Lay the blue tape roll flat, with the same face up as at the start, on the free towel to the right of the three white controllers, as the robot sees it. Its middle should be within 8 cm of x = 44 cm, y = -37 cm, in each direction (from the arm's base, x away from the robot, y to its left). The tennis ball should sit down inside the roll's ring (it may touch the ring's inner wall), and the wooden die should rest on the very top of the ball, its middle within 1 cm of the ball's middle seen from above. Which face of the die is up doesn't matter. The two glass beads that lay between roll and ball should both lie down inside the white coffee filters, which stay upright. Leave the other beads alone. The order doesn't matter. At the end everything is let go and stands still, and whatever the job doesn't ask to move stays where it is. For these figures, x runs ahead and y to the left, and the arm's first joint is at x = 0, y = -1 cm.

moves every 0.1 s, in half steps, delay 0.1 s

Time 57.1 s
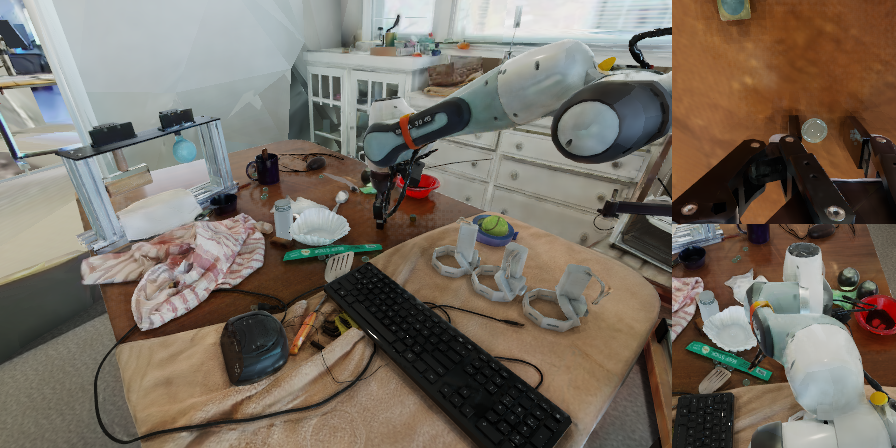C531 R535628469501600500468500405021e604529376

R501504504501500502476
R502504501500500500483
R502506499500500500483
R502488499500500500483
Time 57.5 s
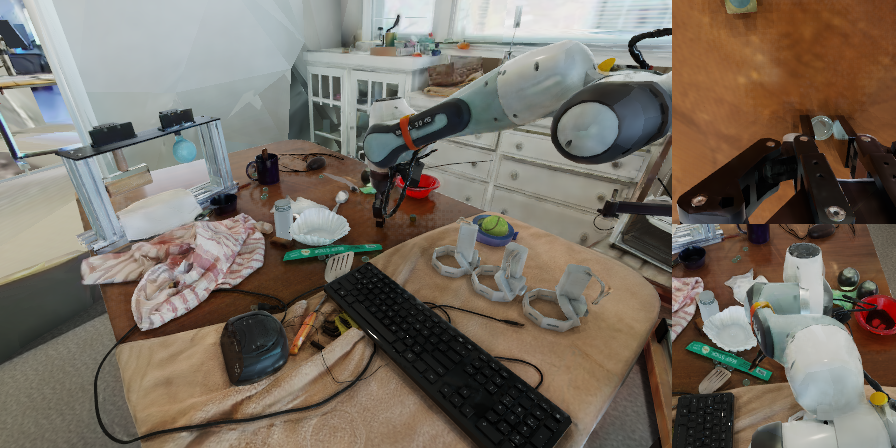C531 R535628469501600500468501405018e604529376

R501470496
R492432491500500506490
R481394486503500511490
R451378469503500518490
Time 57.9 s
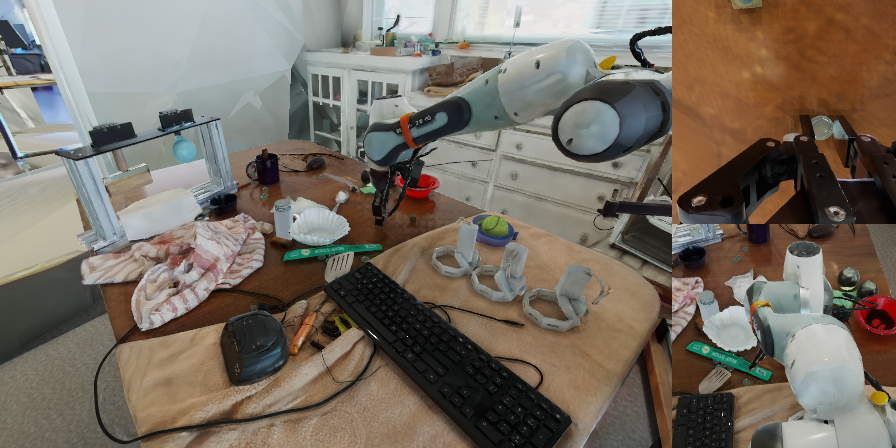C531 R534624471498600503468502405018e604526375

R426376449501498523490
R410412431499498523490
R407450427498500520490
R410480430497502518490
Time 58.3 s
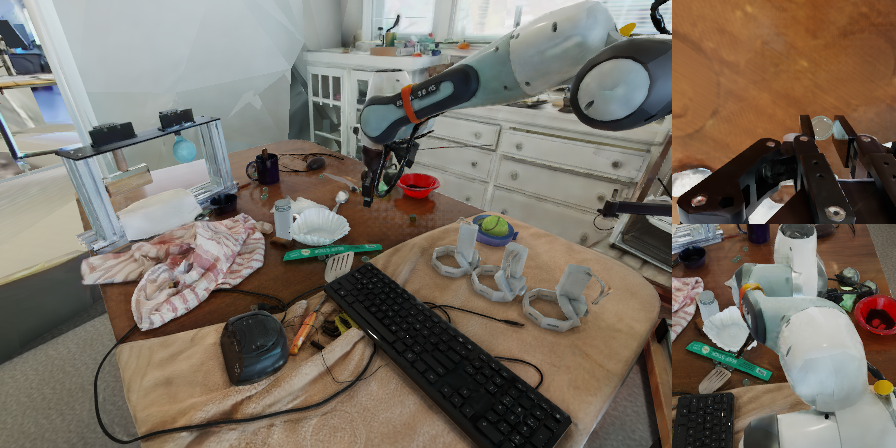C531 R521610467488599507469503405018e603517372

R412494436497502516490
R413494443499502516490
R411490449499502518490
R434490462498500514490
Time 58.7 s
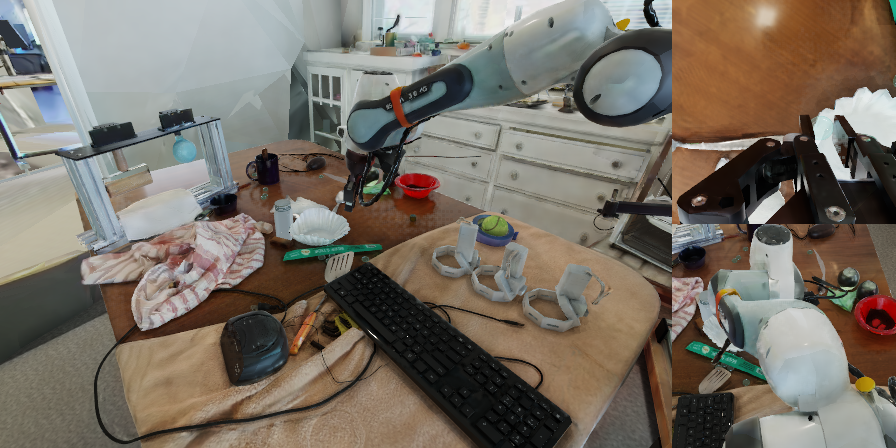C531 R507610459481598509469503405018e600516369

R441492468496500513490
R443494473497502512490
R443494475498502514490
R443494475499502512490
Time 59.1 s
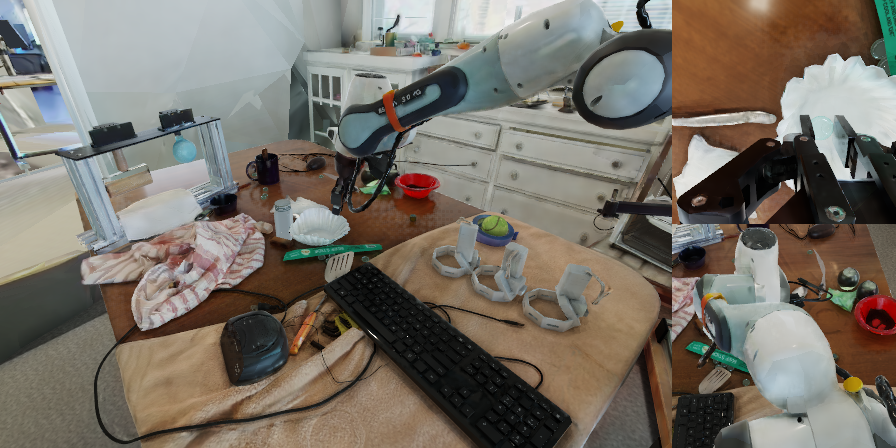C531 R501610455477597510469503405018e598516368

R448494478497502512490
R457492483495502509490
R462492487495500509490
R465490490497500510490
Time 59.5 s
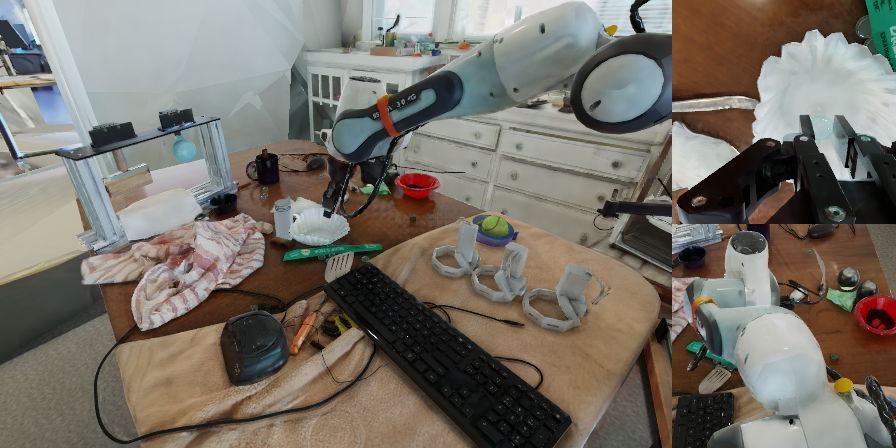C531 R497610453476596511469503405018e597517367

R465492490497500510490
R464492487497502510490
R462492487495502509490
R466492488496502507490
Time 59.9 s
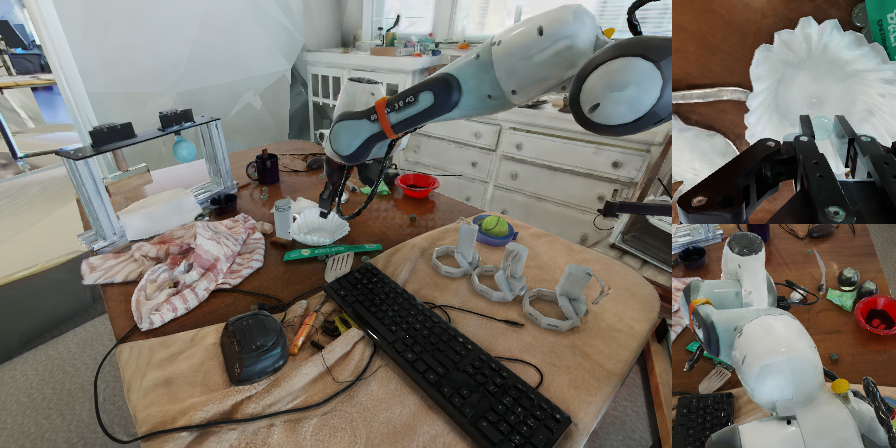C531 R494610452474596511469503405018e596518367

R473492492496500507490
R479492494496500507490
R483492495496500505490
R483490495496500505490
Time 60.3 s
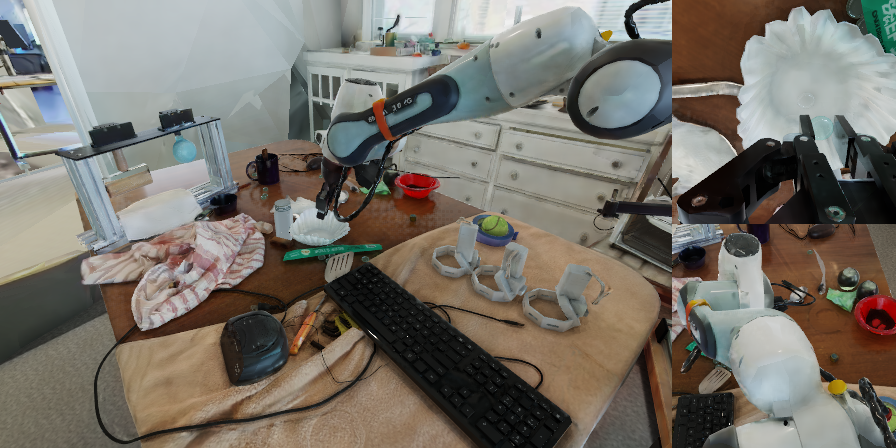C531 R493610452473596512469503405018e596518366

R483490495496500505490
R485492495496500505490
R491496495
R495500496
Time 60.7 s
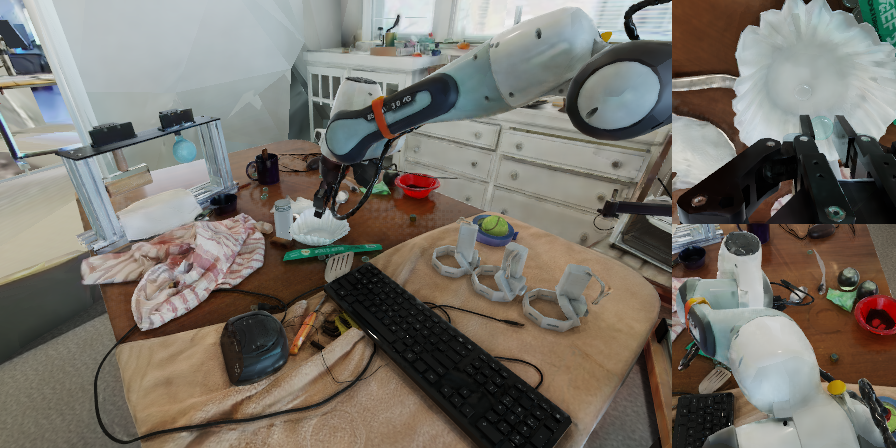C531 R491609451471595511468501405018e596519366

hold
hold
hold
hold
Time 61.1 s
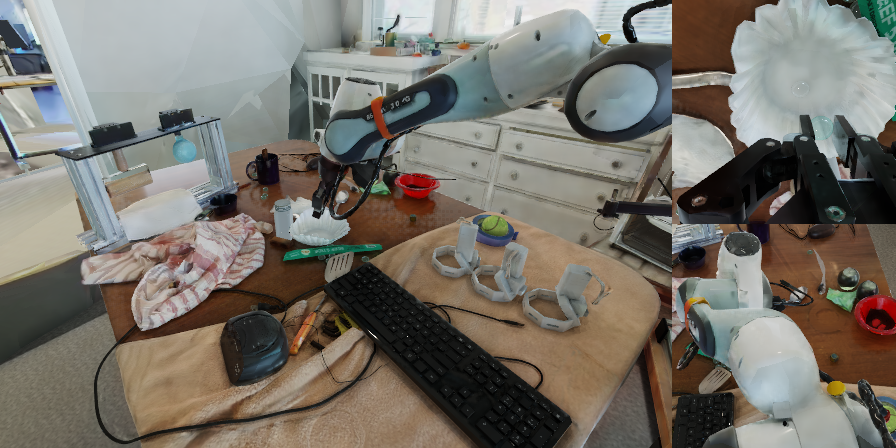C531 R490609451470595511468501405018e596519366

R504498499
R504498499
R504500499
R504500499
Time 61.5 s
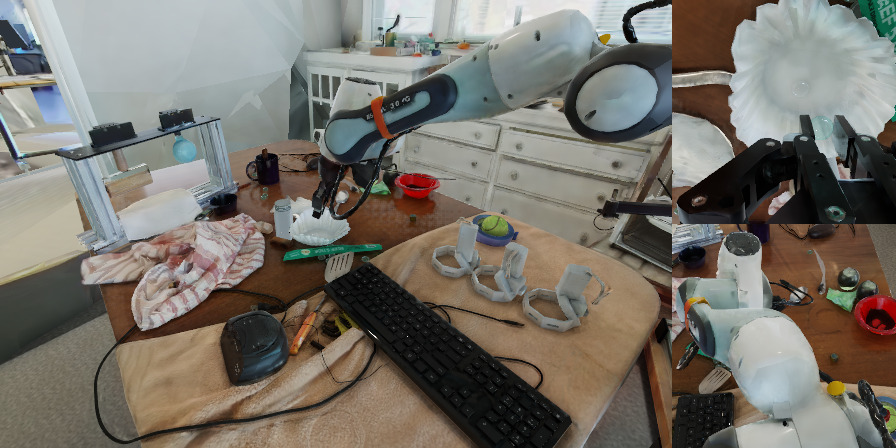C531 R490609451471595510469501405018e596519366

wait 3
R502512501
R502526501
R500550500
R500570500
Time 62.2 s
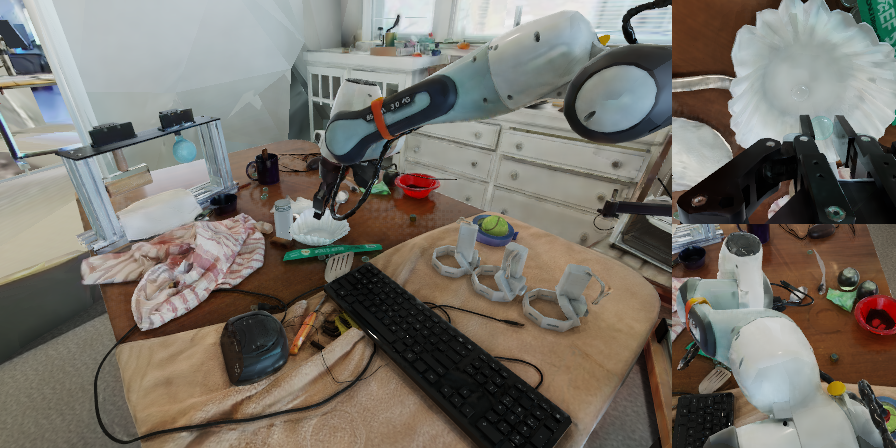C531 R491612451471595509469500405018e595521367

R497572503
R491566508
R488550511505502506490
R486538512505502506490
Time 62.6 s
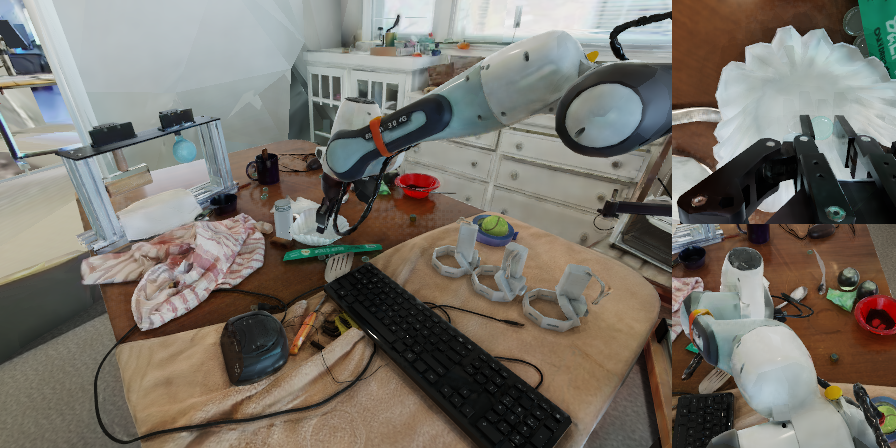C531 R493623450473596508469499405018e595525367

R486520512505502506490
R486508512505500506490
R486502511505500506514
R487500509505500506512
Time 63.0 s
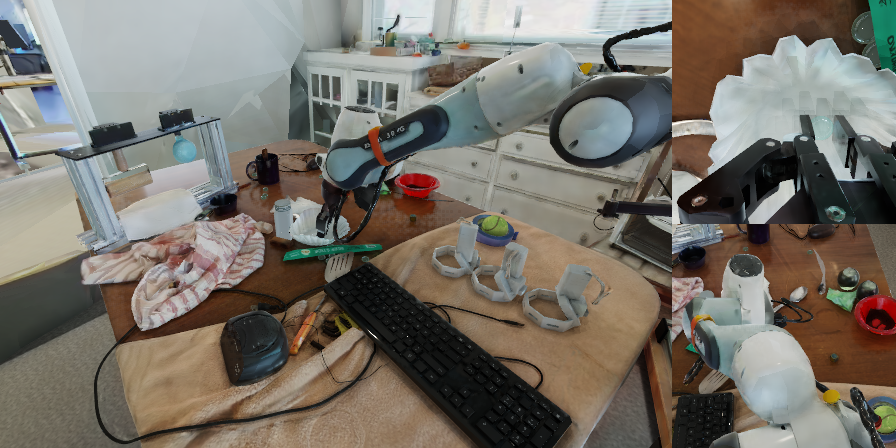C531 R492624450473596508469499405018e594528368

R489500507503502503512
R489502507503502503505
R490484505
R493466504
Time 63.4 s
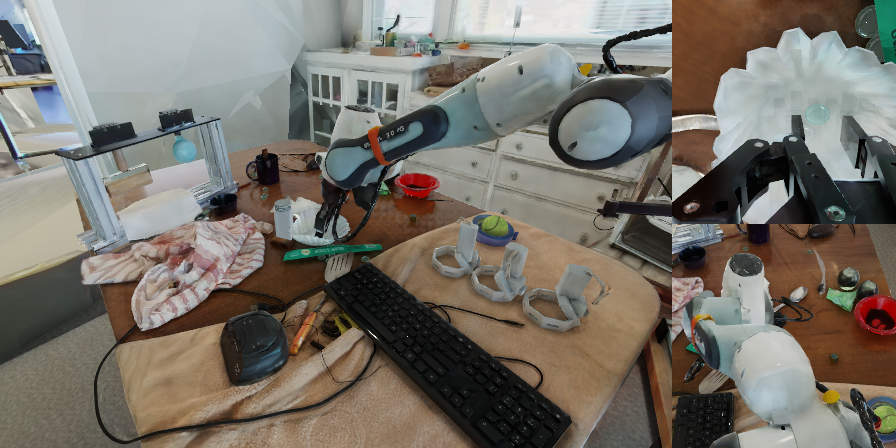C531 R491623451472595509469500405030e594528368

R501426502
R512390503
R544400507499500496500
R579424509495498488500
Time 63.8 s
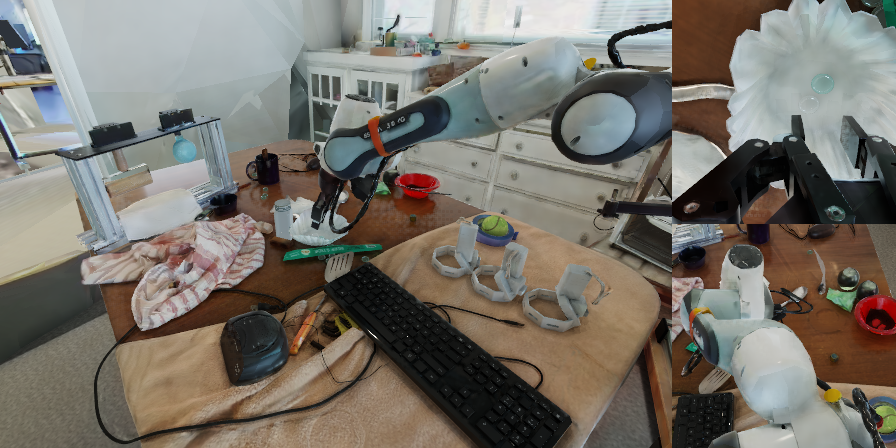C531 R489613454469594512469502405030e595525368

R608458509491496483500
R622482511491496481505
R624494510491496481505
R623498507492494479500
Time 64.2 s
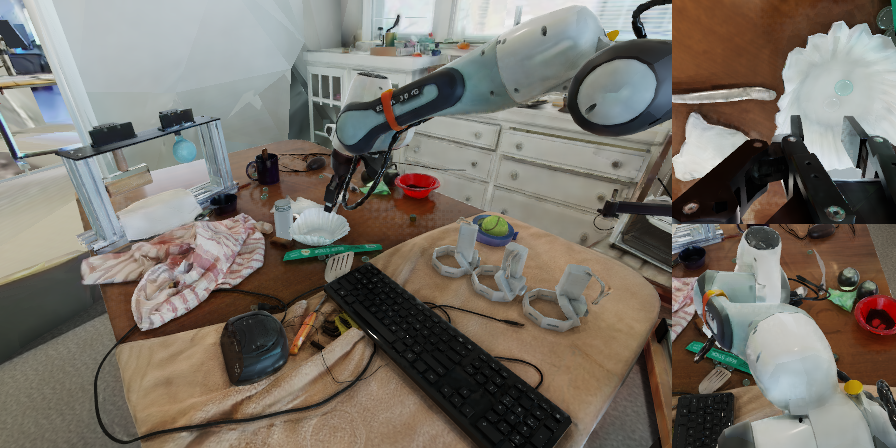C531 R504609460474596509470501405035e600517370

R595496495492496483500
R595494497495496482500
R601492499495496482500
R613492504496494480500
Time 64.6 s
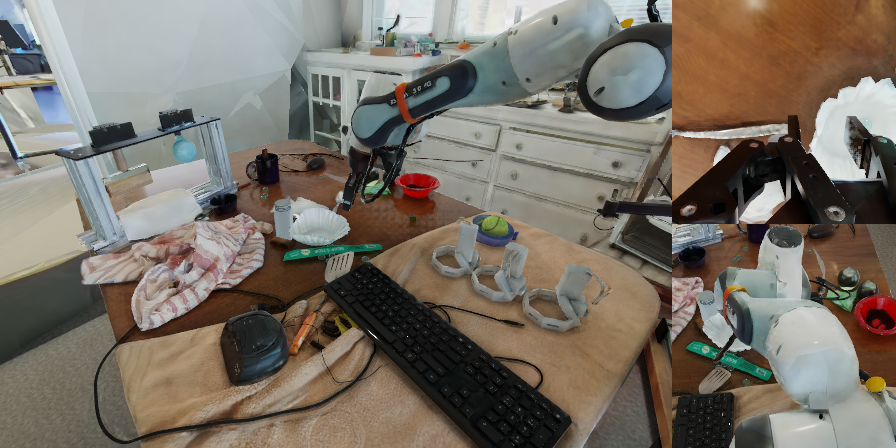C531 R514610463478597507472500404035e604514372

R598492502495496482500
R601490503495496482500
R605492504496496480500
R614492509496494478500
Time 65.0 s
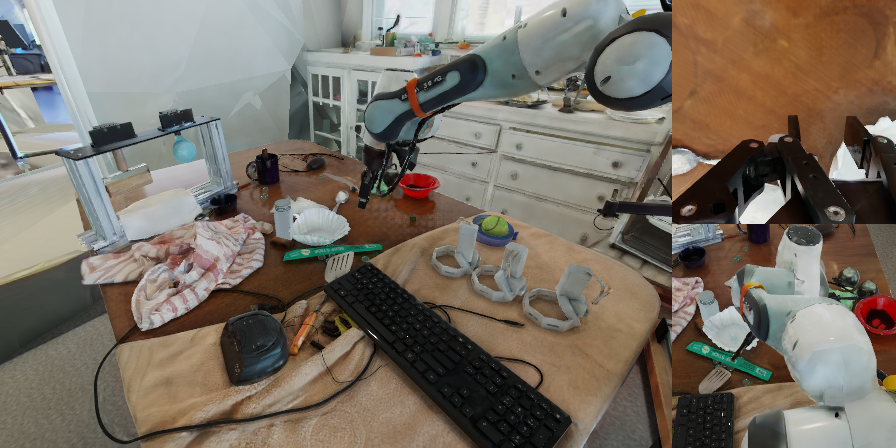C531 R525610467482598505473500404035e607512373

R597490504497496480500
R599494504496496480506
R603498504496494480506
R614502509496494478500
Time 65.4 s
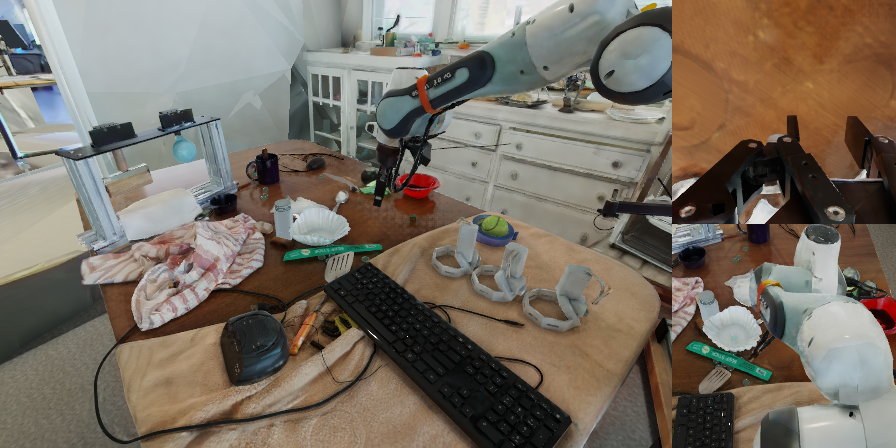C531 R535611470486599503475500403041e610511374

R597500504497496480500
R591504502497496482500
R582506497497496482500
R578508496497496482500
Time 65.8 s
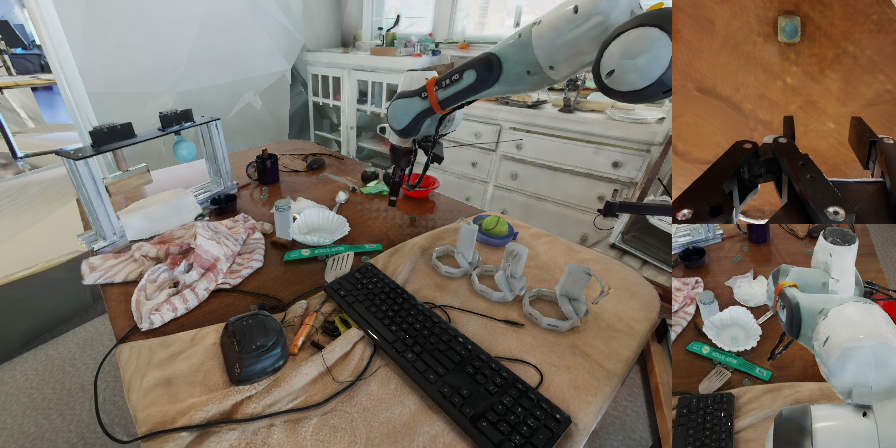C531 R545613474490600502476500403041e613510376

R574508497497496482500
R566506497496496484500
R556504494498498485500
R550504494498498487500
